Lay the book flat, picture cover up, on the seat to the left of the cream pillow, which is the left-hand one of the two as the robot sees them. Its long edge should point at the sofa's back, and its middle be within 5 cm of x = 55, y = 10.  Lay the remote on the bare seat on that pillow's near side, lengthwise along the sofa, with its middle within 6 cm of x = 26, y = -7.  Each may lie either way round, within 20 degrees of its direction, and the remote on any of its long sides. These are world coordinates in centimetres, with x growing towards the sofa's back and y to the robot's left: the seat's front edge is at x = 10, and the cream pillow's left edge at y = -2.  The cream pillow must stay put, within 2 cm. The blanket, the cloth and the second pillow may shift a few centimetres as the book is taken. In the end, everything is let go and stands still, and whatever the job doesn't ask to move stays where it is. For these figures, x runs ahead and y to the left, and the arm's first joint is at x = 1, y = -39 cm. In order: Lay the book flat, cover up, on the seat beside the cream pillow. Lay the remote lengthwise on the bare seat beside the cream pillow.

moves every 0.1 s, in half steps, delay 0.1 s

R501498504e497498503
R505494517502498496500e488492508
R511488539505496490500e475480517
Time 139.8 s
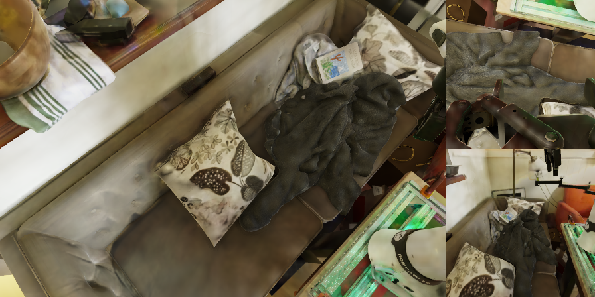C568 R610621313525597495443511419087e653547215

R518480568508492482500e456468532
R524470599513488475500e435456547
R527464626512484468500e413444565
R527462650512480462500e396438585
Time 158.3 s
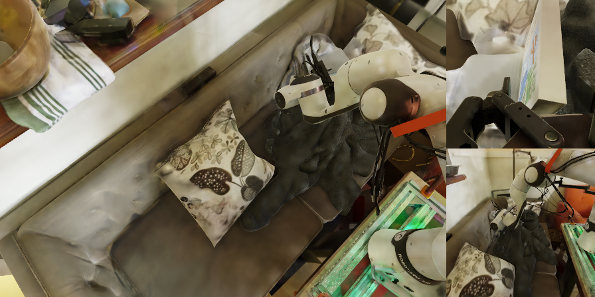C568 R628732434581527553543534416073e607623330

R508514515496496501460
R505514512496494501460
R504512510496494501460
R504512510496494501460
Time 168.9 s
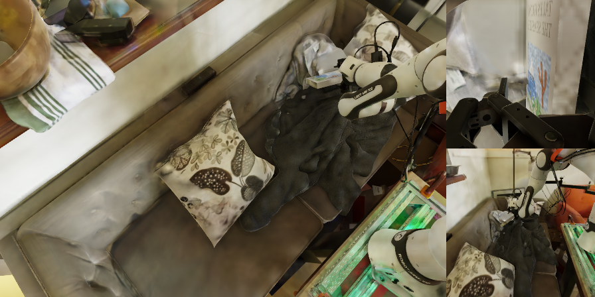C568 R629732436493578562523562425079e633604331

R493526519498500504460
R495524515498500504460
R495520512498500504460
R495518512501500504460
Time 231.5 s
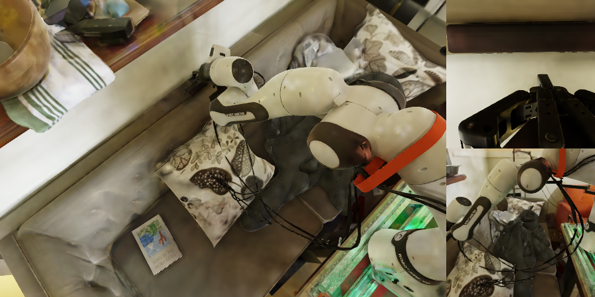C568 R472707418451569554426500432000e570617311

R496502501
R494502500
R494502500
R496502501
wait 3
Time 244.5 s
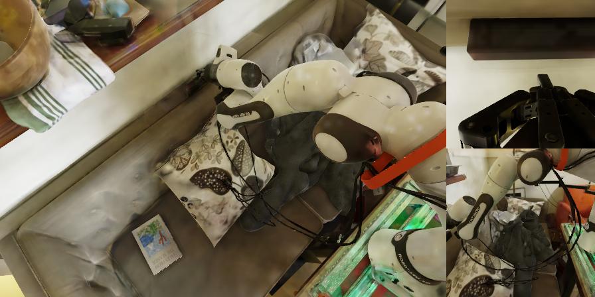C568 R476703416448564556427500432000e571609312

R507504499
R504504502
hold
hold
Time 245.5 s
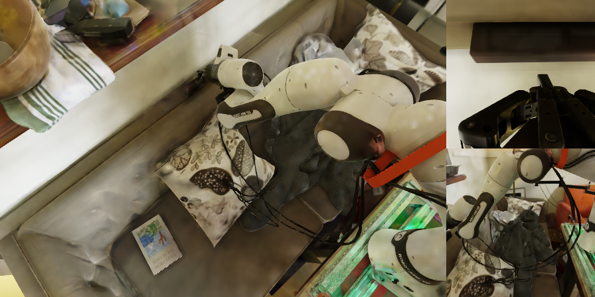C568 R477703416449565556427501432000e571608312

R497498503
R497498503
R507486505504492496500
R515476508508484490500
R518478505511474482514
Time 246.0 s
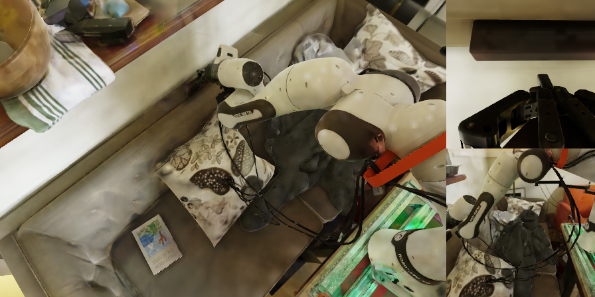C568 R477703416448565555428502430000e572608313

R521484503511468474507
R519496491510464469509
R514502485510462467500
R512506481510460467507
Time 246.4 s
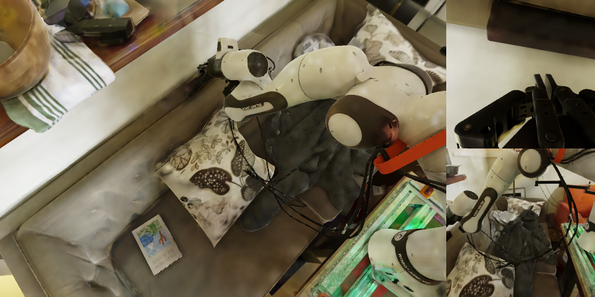C568 R479699418446567551444517419012e578606317

R511508479510460464500
R511510482510460464507
R511510482512460465505
R509508484512460465508
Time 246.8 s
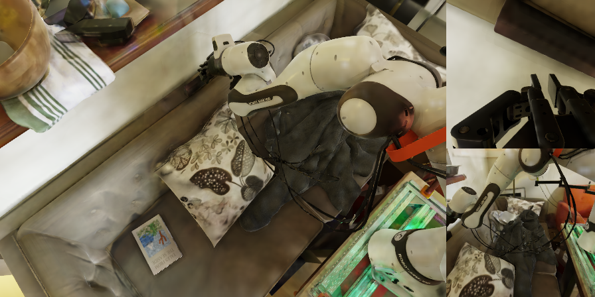C568 R480699417447572546462529412018e582604320

R508510485512460465505
R509510486512460465507
R508510488512460465500
R508512490512460465508
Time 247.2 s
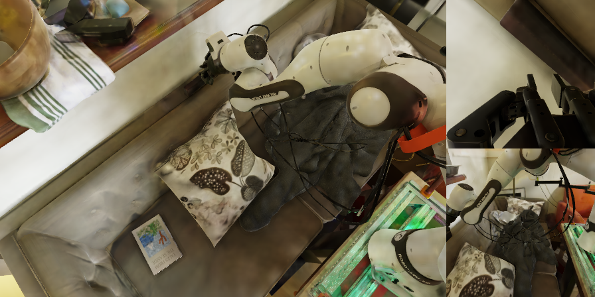C568 R481700415451578540490541409028e586603321

R508512490513460467500
R505512490513460467508
R505514490513460467500
R505514490513460467507
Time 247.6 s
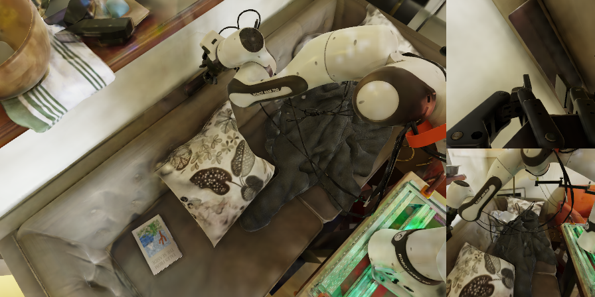C568 R481700414455582537513546412035e587602322

R503514492513460467500
R505514493513462467507
R505516493513462467505
R503516492513462467508
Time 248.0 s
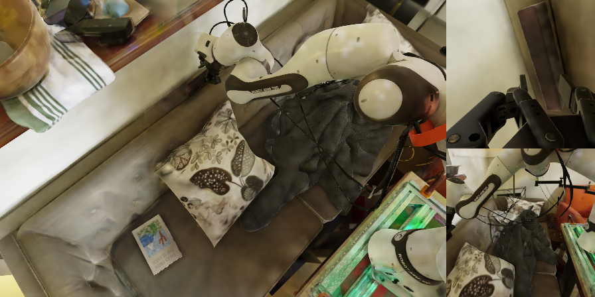C568 R482700413462586534542549423044e587602322

R502516490513460467505
R499516493508472476500
R497514494504484486500
R496514496500494492500
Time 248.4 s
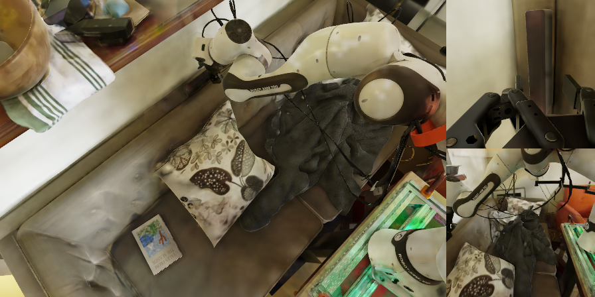C568 R483700413467589533559546434048e587602322

R496516496
R493516495
R493516495
R492514497
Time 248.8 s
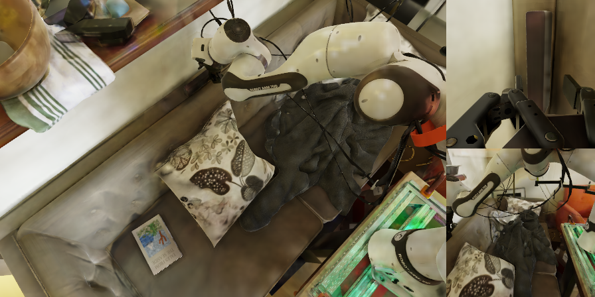C568 R483700412469589533561545435048e586602322

R494512500
R497508503
R501506504
R503502503
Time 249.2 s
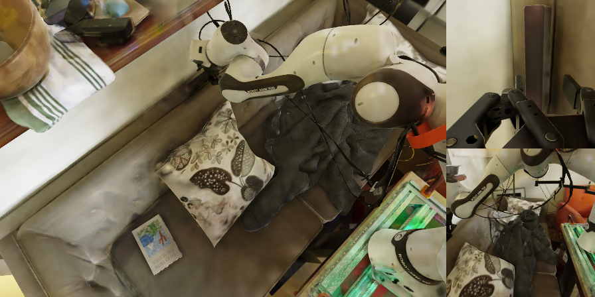C568 R482702412469589532561545435048e585604321

hold
hold
hold
hold
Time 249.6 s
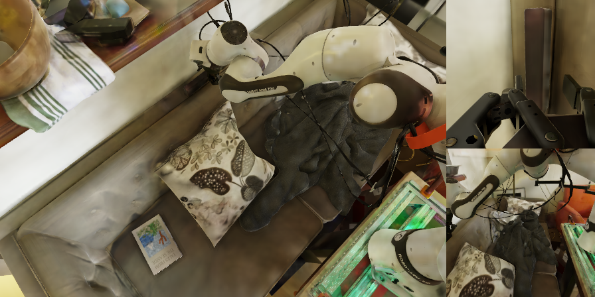C568 R482702412470589533561545435048e585604321

hold
hold
hold
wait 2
R494516508
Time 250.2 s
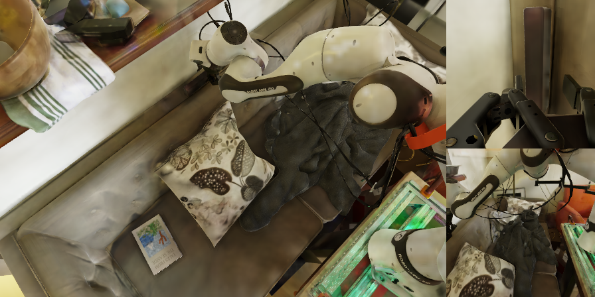C568 R482702412470589533561545434048e585605321

R485536516503498503500
R478550523
R475560526
R476558527
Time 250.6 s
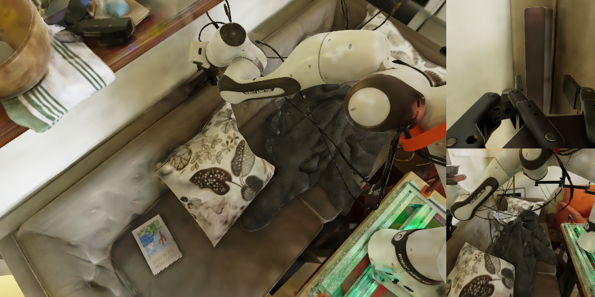C568 R481705413469589533561545435048e583608321

R479552527503498503500
R484542527
R487534525
R492530524
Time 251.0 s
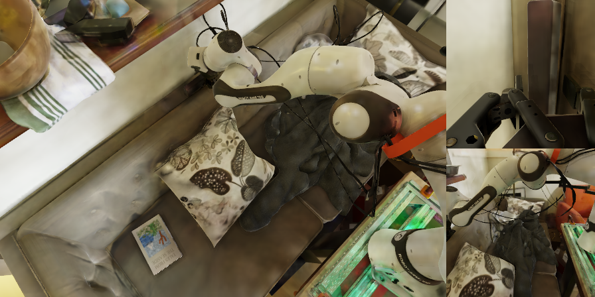C568 R478711415468589534561547436048e580617319

R495524518
R496526517
R498526515
R498528515
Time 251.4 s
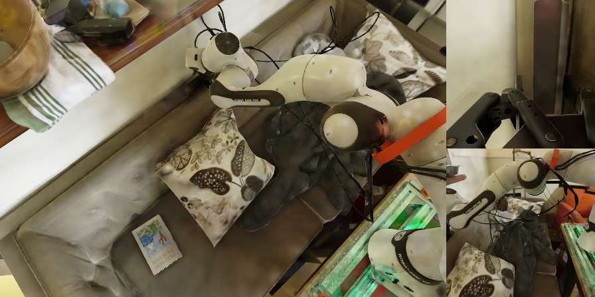C568 R476714417468588534561547436048e577625317

R501524513499500501460
R502522511500500503460
R507518510500502503460
R511516509499502501465
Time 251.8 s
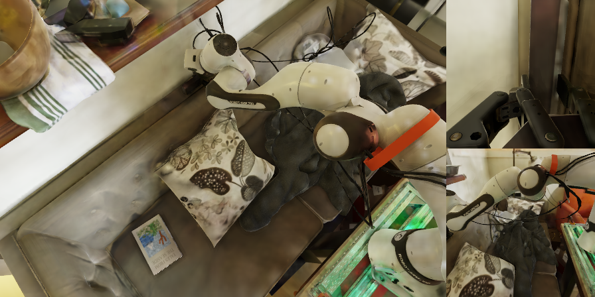C568 R475715418468588535561548437034e576629315

R512516508499500501467
R512518505496500501468
R512518505497500500468
R513520502
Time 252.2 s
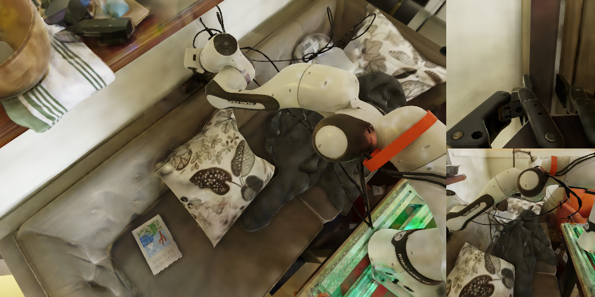C568 R475714418467588535561548437032e575631314

R513520502
R513520499
R513520496
R512520495
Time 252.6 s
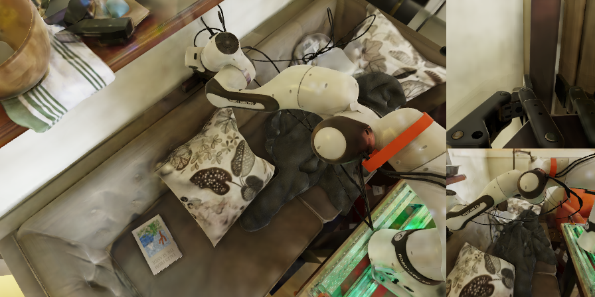C568 R475714419466587535560549437031e575633313

R512520495
R512520495
R512520495
R512520492
R512520492
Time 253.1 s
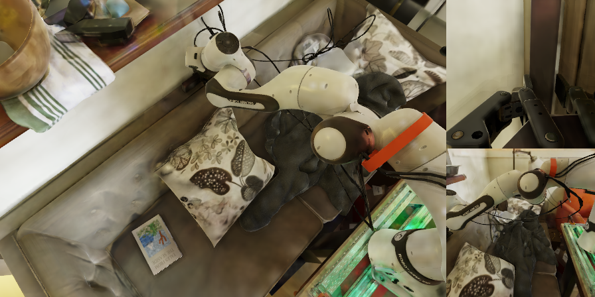C568 R475714420466587535560549437031e575633313

R512520492
R512520492
R512520492
R512520492
R512520492
R512520492
R512520492
R509510495
R506500497
R506500497497500497514
R506500497497500497505
R503502497497500497505
hold
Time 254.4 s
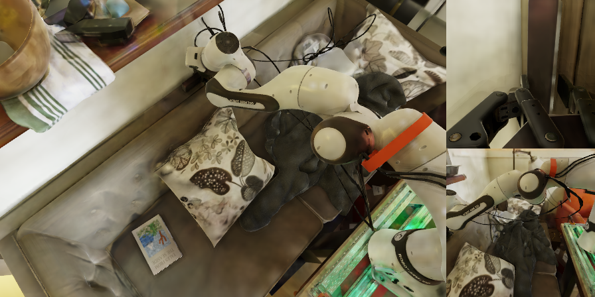C568 R476715419467588534560548436036e575633313

R494488500
R489480499
R487480498
R489484497
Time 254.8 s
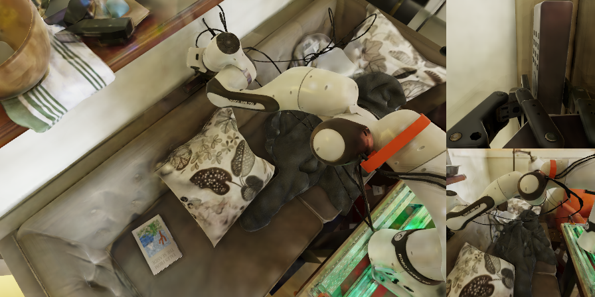C568 R477716420467588534560547436036e575634313

R493488498
R497492500
R503496500
R507500496
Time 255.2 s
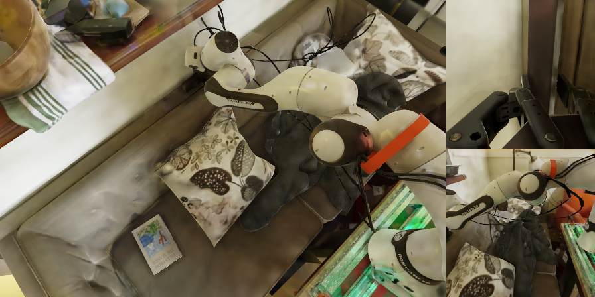C568 R475714419467588534560548436036e575633313

R512500492
R516502488
R522502488
R522504491
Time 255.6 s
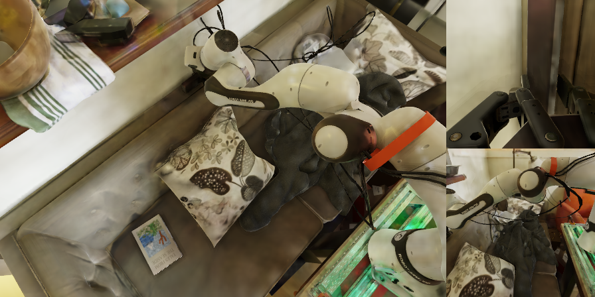C568 R475714418466588533561547436036e575631314

R520506493
R516512497
R511516501
R507520505
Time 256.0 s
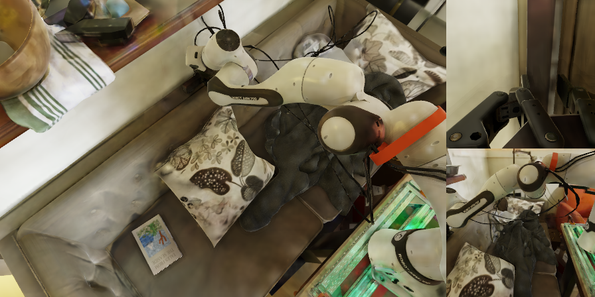C568 R476713418467589532561546436036e577627316

R503524506
R503524506
R503524506
R503520506
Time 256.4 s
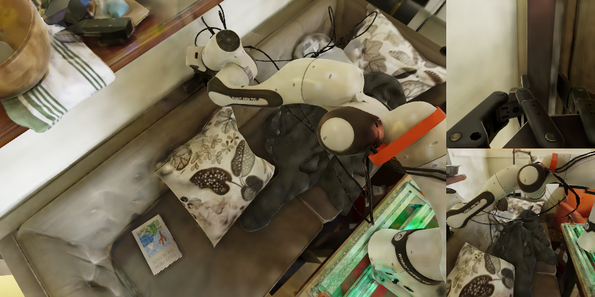C568 R476714418467589532561546436036e577627316

R501518504
R501516504
R503514503
R503514503
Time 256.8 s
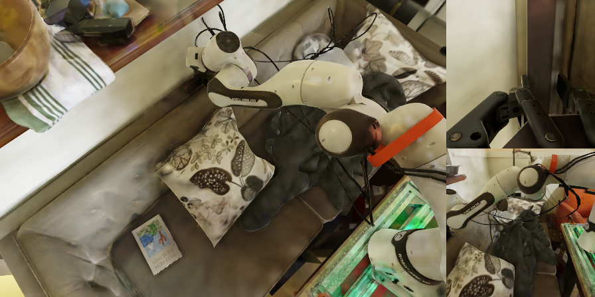C568 R476715418467588533561547435036e577629315

R503510503
R501504504
R503504503
R501504501
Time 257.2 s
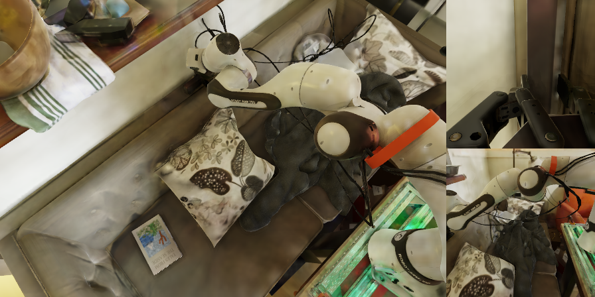C568 R476716418467588533561547436036e576630315

R501504501
R503504500
R503504500
hold
